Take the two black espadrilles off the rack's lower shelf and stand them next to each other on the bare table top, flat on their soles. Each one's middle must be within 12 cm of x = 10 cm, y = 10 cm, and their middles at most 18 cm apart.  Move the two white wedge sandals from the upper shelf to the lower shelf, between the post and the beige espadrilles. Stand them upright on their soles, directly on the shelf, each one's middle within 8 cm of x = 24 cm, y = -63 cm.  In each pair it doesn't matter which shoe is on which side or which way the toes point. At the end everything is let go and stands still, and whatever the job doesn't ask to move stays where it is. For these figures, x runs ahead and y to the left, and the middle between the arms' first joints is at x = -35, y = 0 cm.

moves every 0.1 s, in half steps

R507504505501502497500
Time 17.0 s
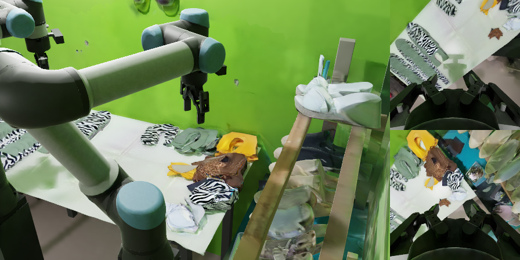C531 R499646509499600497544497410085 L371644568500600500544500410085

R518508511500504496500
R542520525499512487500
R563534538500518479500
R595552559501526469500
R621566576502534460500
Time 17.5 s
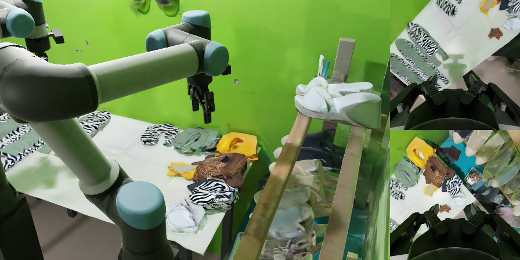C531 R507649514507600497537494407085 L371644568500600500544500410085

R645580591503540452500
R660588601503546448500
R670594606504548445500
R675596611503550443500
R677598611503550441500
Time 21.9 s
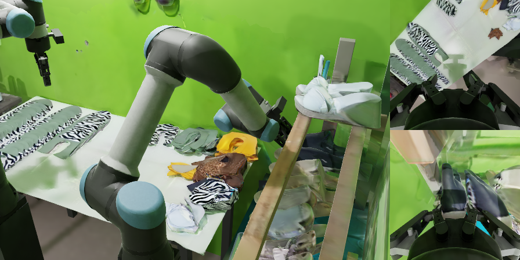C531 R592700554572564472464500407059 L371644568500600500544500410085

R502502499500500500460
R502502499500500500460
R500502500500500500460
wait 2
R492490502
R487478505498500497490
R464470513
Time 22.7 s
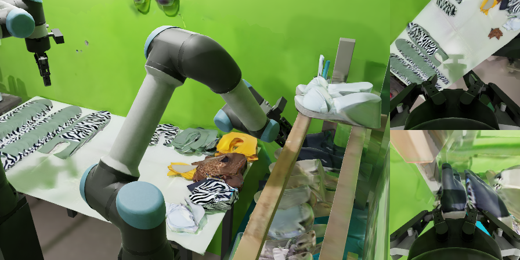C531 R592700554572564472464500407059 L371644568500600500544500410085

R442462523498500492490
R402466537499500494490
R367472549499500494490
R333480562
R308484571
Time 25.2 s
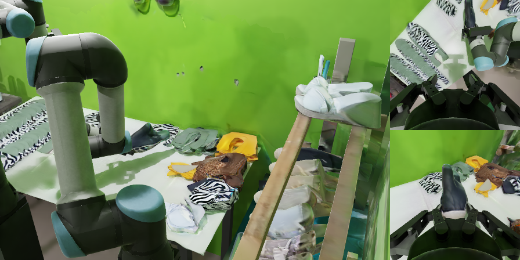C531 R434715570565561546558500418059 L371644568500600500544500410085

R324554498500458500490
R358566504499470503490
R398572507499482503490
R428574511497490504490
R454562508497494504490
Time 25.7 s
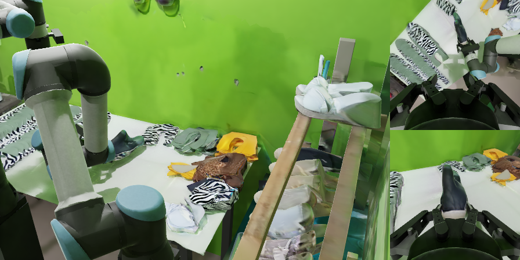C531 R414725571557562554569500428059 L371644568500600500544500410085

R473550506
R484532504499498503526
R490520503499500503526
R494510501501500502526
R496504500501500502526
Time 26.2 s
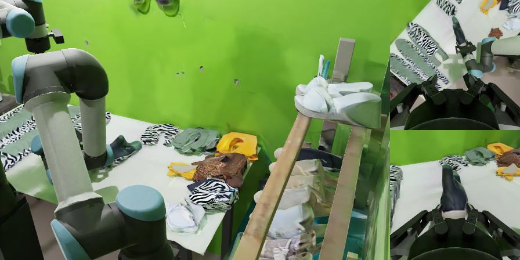C531 R412731571556563554570500428068 L371644568500600500544500410085

R496500500500500500525
R496498500500500500510
hold
hold
hold
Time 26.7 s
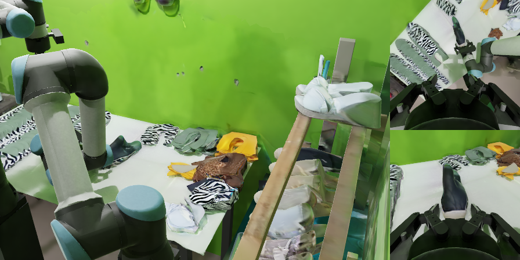C531 R412731571556563554570500428085 L371644568500600500544500410085

hold
R498486497
R495474496
R490444487
R486416480
R508406473500504500500
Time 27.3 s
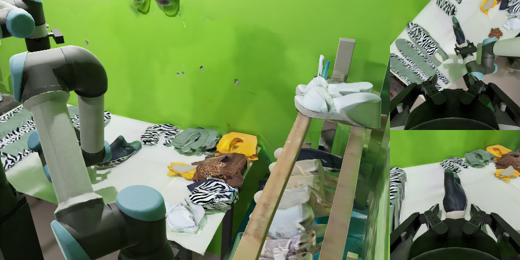C531 R410725570556563554570500428085 L371644568500600500544500410085

R529406470500508500500
R579422465500516500500
R622436464500524500500
R670448459500532500500
R706454458500538500500
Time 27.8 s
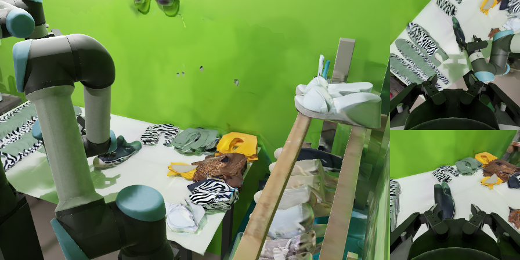C531 R423714566560563549563500422085 L371644568500600500544500410085

R729458454500542500500
R741458451500544500500
R747458450501544502500
R749458449499544503500
R748460448499544503500
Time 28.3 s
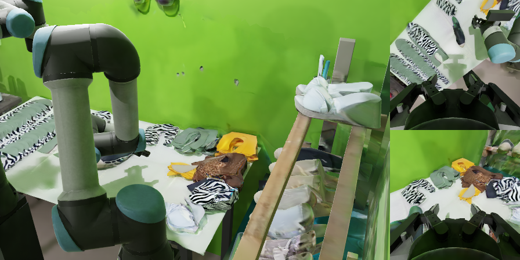C531 R458707560569563535544500410085 L371644568500600500544500410085

R748460448498544501500
R748460448498546501500
R748460448500546500500
R750458447500546500500
R750458447500544500500
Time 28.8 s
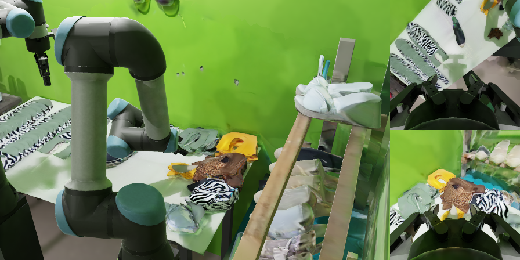C531 R495701553575563517522500402085 L371644568500600500544500410085

R749458445500544500500
R747460446499544503500
R747458446501544502500
R748458448501546502500
R745458450501544502500
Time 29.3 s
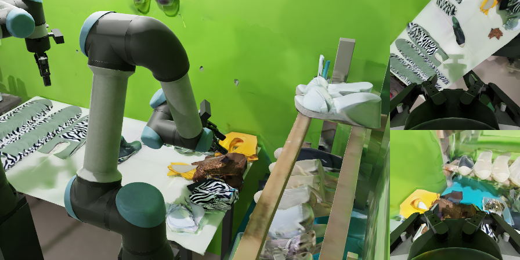C531 R532695545577564499499500400085 L371644568500600500544500410085

R743458450500544500500
R720462454500540500500
R698468457498536501500
R655476466498528501500
R618484473498520501500
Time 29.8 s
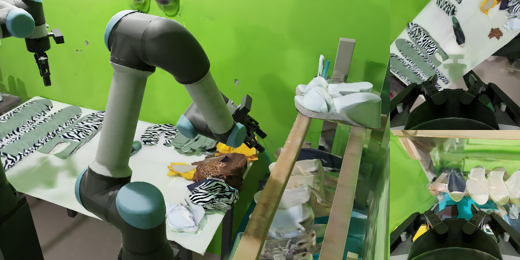C531 R563689539575564484479500402085 L371644568500600500544500410085

R575490483498514501500
R544496489500508500500
R524500493
R513502495
R507504496
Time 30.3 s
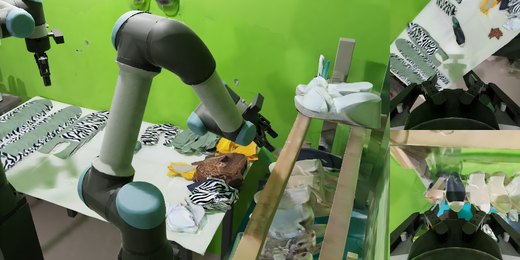C531 R570688538574564481475500403085 L371644568500600500544500410085

R505504497
R503504498
hold
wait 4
R509506500
R519516496498498501500
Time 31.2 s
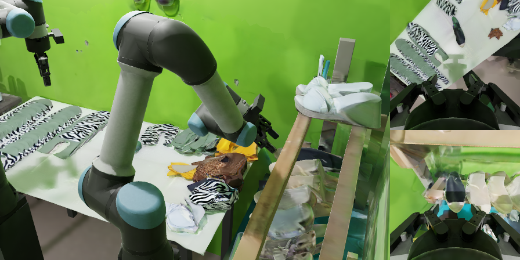C531 R571689537574564481475500403085 L371644568500600500544500410085

R542532493
R562548488501496502500
R567554485
R567554485
R557548486
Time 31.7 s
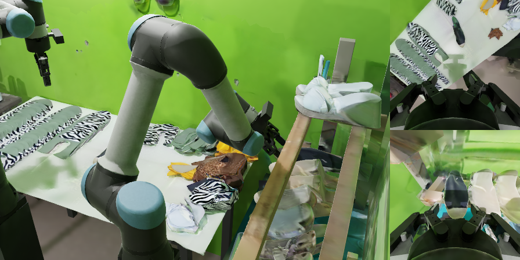C531 R579695536574565482476500403085 L371644568500600500544500410085

R549540489
R535528492
R522518494
R512510498500500500460
R508506498500500500460
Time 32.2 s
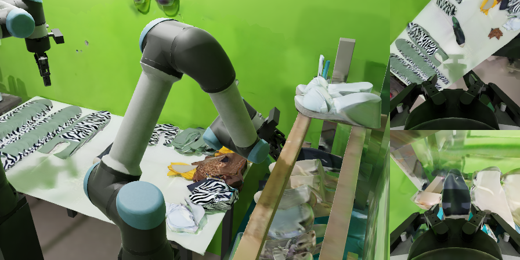C531 R584700535574565482476500403085 L371644568500600500544500410085

R503504498500500500460
hold
R498500501500500500460
R500500500500500500460
R500500500500500500460
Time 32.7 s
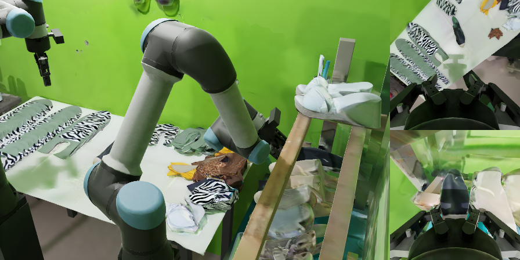C531 R585700535574564482476501403066 L371644568500600500544500410085

R500498500500500500460
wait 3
R491490500499500498490
R485480502498500497490
R463470507497502495490
R443464514496502493490
R404468522497502495490
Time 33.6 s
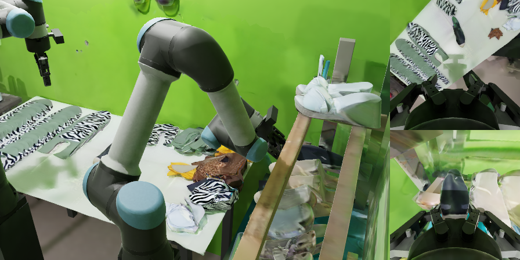C531 R582697535575563481476500403066 L371644568500600500544500410085

R373476530
R338482538500500496490
R311486544
R295490547
R287492549500498496490
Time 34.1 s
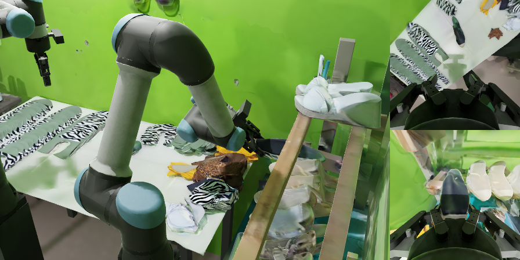C531 R559695542576562481476500403066 L371644568500600500544500410085

R279498544500490496490
R275506537500482496490
R269518527500468496490
R267528519499456498490
R265538511499446498490
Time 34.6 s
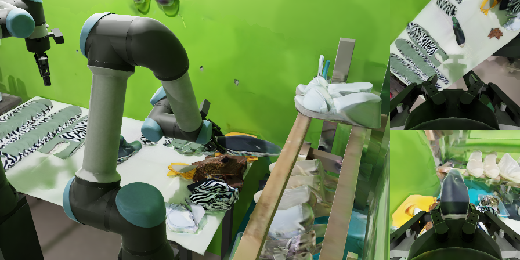C531 R525698548579561490487500401066 L371644568500600500544500410085

R264542504500438500490
R263546503500436500490
R262548501500432500490
R263550498500432500490
R263552498500432500490
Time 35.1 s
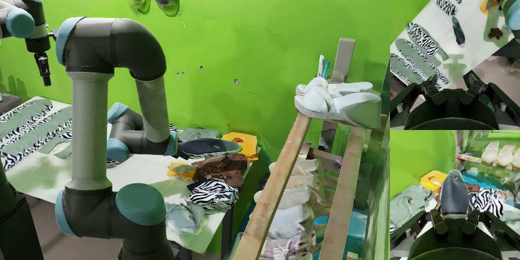C531 R490705549578561516520500402066 L371644568500600500544500410085

R263554498500432500490
R263554498500432500490
R263554498500432500490
R264554497500432500490
R285552497500438500490
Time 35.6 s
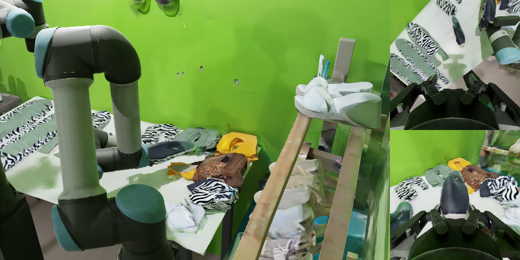C531 R455713550568561542553500415066 L371644568500600500544500410085

R305552500500446500490
R343562503500460500490
R376574508499472503490
R412574511499484503490
R439574509497490504490
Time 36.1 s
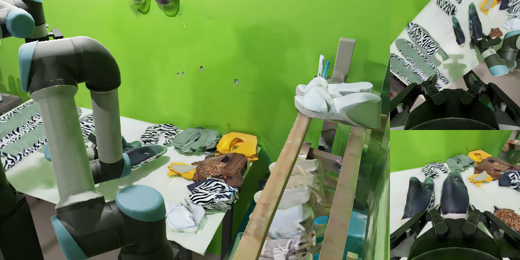C531 R432723551558561554569500427066 L371644568500600500544500410085

R463560507497496504490
R477548504
R488532502497498504519
R491520500499500503519
R496512500499500503519
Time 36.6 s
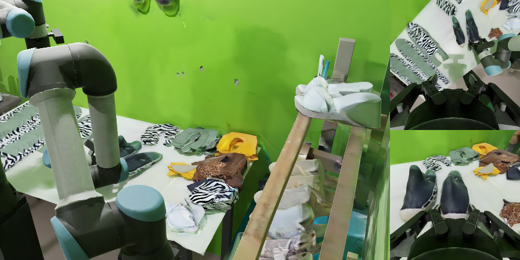C531 R429730552556563554570500428066 L371644568500600500544500410085

R496506500500500500519
R497502499500500500518
hold
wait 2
R496488497
R494476494
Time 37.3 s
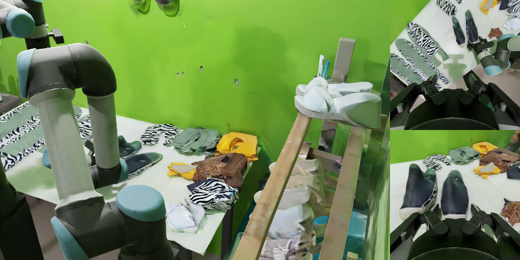C531 R428730552556563554570500428085 L371644568500600500544500410085

R487446489
R483416482
R497394479499504503500
R514378476498508505500
R560372476498516508500
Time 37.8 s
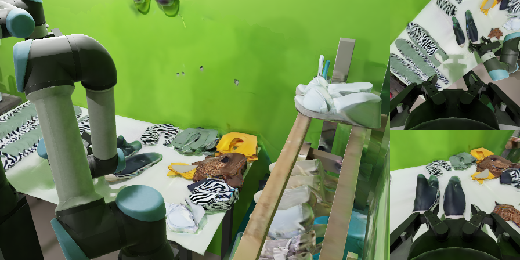C531 R427718550556564553569500427085 L371644568500600500544500410085

R598368479496522514500
R638364480495530516500
R663360479495534519500
R681356479494538522500
R689354476492540523500
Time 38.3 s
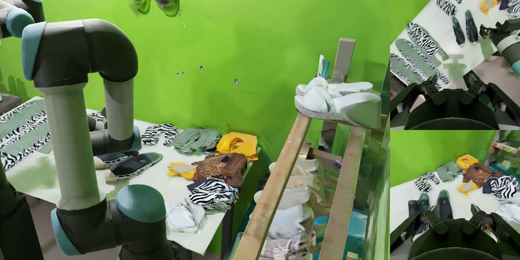C531 R447697547558570543557504418085 L371644568500600500544500410085

R693354476492540523500
R693352476492540523500
R693352476492540523500
R693350476494540522500
R692350479494542522500
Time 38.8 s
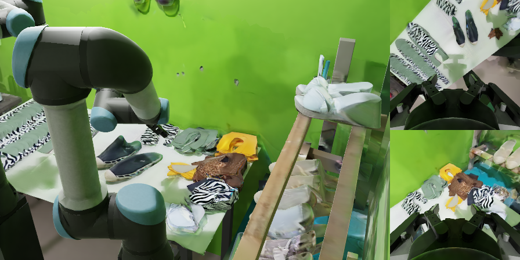C531 R476676545556578527538505407085 L371644568500600500544500410085

R692348479494542522500
R692348479494542522500
R692346479494540522500
R691346477495540524500
R691346477495540524500
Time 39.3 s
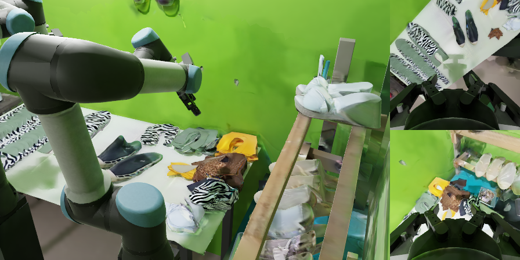C531 R505654542551585512516505401085 L371644568500600500544500410085

R695352475495540524500
R699356475495540524500
R705368472496540521500
R710378469497540523500
R717394465498538522500
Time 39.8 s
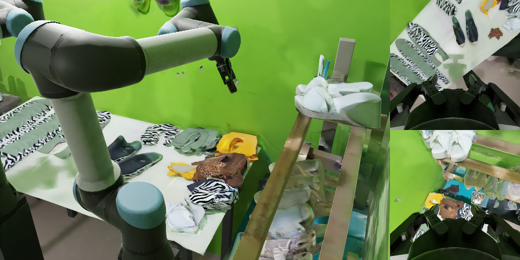C531 R535633539542591500495503400085 L371644568500600500544500410085

R722406462498538522500
R728424457500536521492
R731438453500536521492
R735456448502534520487
R737468447504534519487
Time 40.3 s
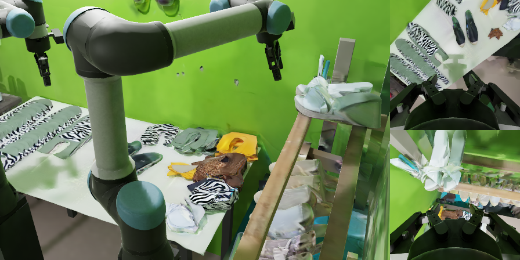C531 R568622533531595493476501403078 L371644568500600500544500410085

R734480446505532518488
R731488446505530518491
R708494450504526516492
R687496452505524513493
R644498462504518511500
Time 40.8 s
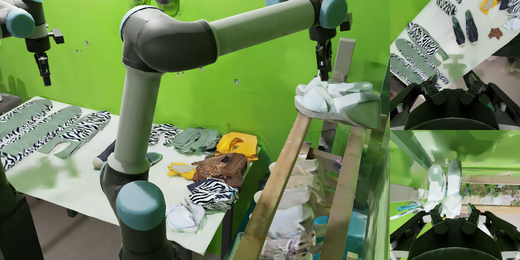C531 R601620526522597491461500408067 L371644568500600500544500410085

R608500471502514508500
R570500481503508505500
R542500488
R523500492
R511500496
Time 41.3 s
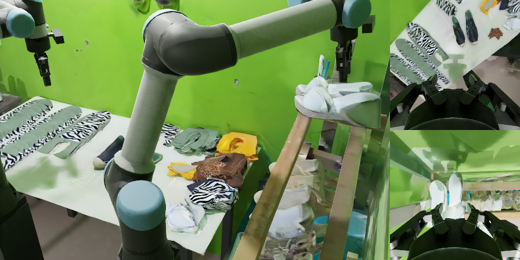C531 R611620524519598491457500410065 L371644568500600500544500410085

R505500497
hold
hold
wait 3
R509502495499500503500
R519504489
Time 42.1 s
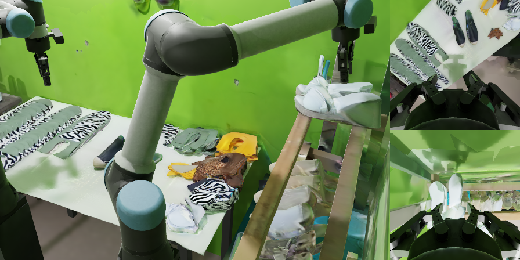C531 R612620523518598491457500410065 L371644568500600500544500410085

R547508474502502508500
R573512459505502513500
R599518447507504517500
R614522438511504519500
R603536442510504517500
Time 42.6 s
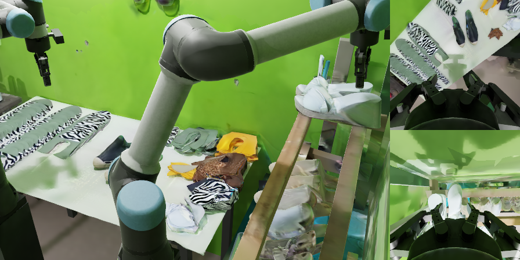C531 R623622517512599494456500410065 L371644568500600500544500410085

R587552451509502516500
R559570467506502510500
R537584479504500507500
R521584488
R510582494
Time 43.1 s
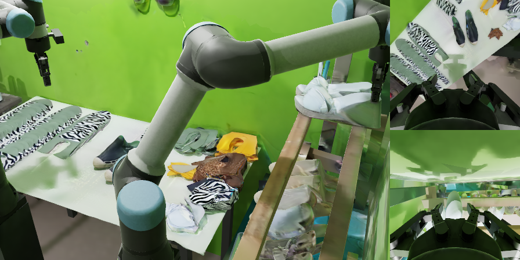C531 R632631512506600497455500411065 L371644568500600500544500410085

R505570497
R502560499
R499540498
R497524499
R497512499500500500460
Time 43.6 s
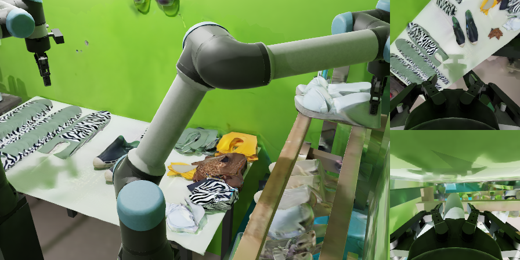C531 R633640512506600497455500411065 L371644568500600500544500410085

R497506499500500500460
R497502499499500498460
hold
R497498499499500498460
R498498501500500500460
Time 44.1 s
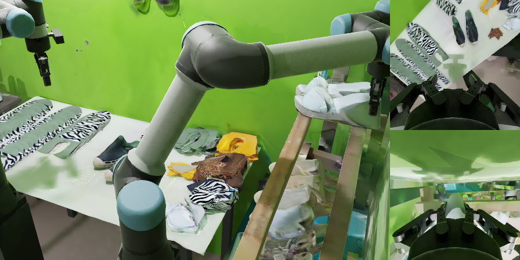C531 R633641512506600497455500411041 L371644568500600500544500410085

R500498500500500500460
R500498500500500500460
hold
R499488498
R498476497501498502490
R492452493501494502490
R488432491502488503490
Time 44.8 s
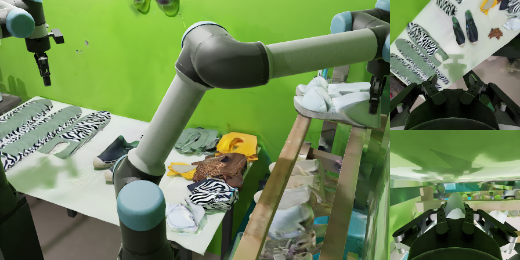C531 R632638511506600497456500410041 L371644568500600500544500410085

R469436497502476503490
R451444502502464503490
R419458516502444503490
R391468527502426503490
R364478540501410506490
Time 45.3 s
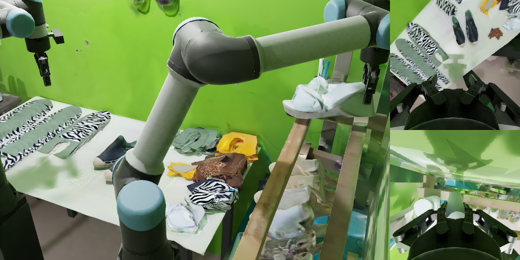C531 R623631512504600498477499403040 L371644568500600500544500410085

R342482550501398506490
R323486565500390504490
R308490578500384504490
R298494593500384504490
R291496602499384503490
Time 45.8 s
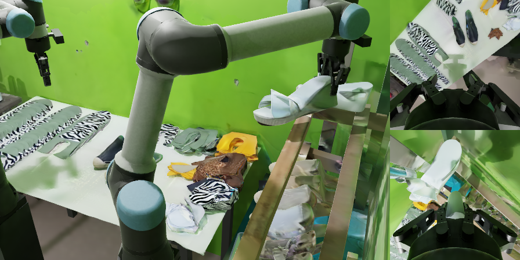C531 R597629523501600500533499405040 L371644568500600500544500410085

R287500611499386503490
R286500613499386503490
R289512619499384503490
R294524618501382502490
R308548620500380500490
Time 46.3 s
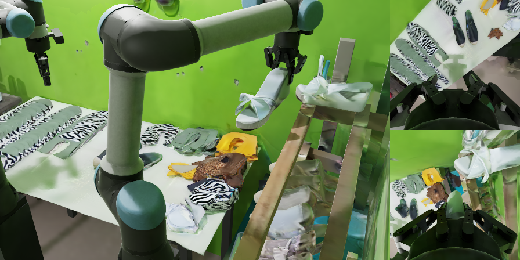C531 R565629540500600500580500441040 L371644568500600500544500410085

R322570621500380500490
R342596619500378500490
R360618618498378501490
R372636616498378501490
R381648615498376501490
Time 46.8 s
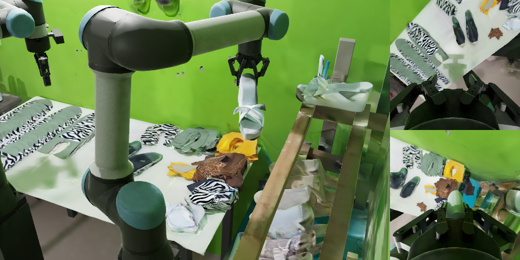C531 R542643558500600500600500500040 L371644568500600500544500410085

R386656615497376499490
R387660614497376499490
R400654607497384499490
R411646598497390499490
R448628575498402501490
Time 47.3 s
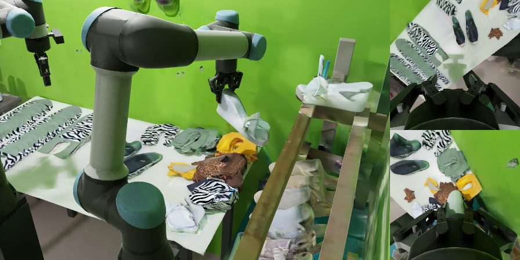C531 R526665574501600499581500558040 L371644568500600500544500410085

R481614556497410499490
R532598528497422499490
R572584505497430499490
R607572486499440498490
R630562470499448498490
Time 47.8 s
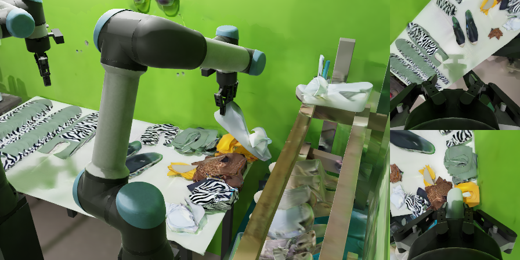C531 R531679578502600499552500585039 L371644568500600500544500410085

R642550459499460498490
R649540451499468498490
R651530442496480497490
R654522439498488497490
R653516437498494497490
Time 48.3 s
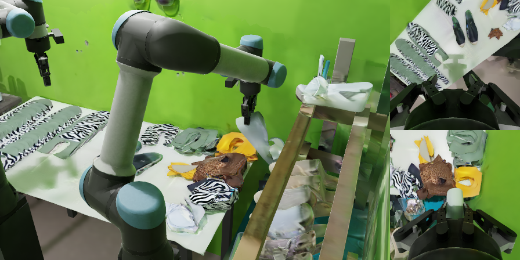C531 R552684571504600498538500592039 L371644568500600500544500410085

R653514437
R641512441498498497490
R633514446
R611520453497500495490
R593524461499500494490
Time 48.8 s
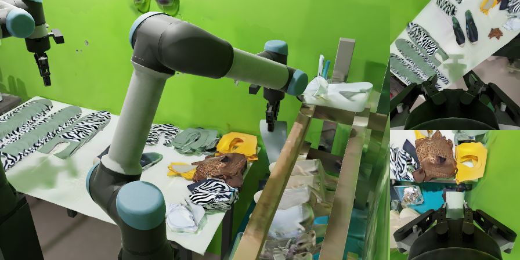C531 R572686562505600497537500593038 L371644568500600500544500410085

R568528473499500494490
R547530482
R531526490498500497526
R518522495499500498526
R511518496499500498526
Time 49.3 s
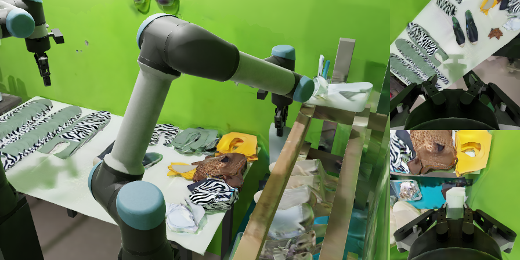C531 R578689560508600497537500593039 L371644568500600500544500410085

R508514498500500500526
R505510497500500500523
R503510498500500500509
R502510499
R502508499
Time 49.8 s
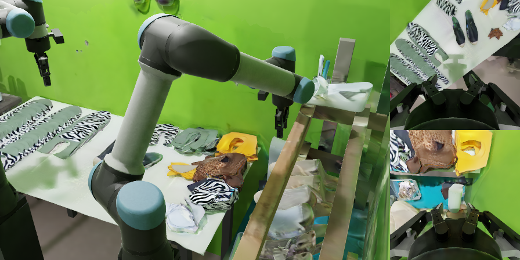C531 R579689560508600497537500593064 L371644568500600500544500410085

R502508499
R500504500
hold
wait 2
R497498502497500495500
R493500504495500491500
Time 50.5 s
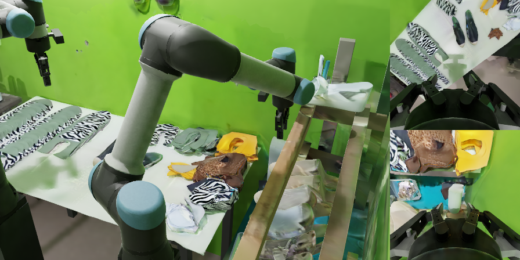C531 R579690560509600497537500593064 L371644568500600500544500410085

R482502508489502476500
R473504513484502463500
R462506519480502447500
R455504523476502438500
R455502526475502431500
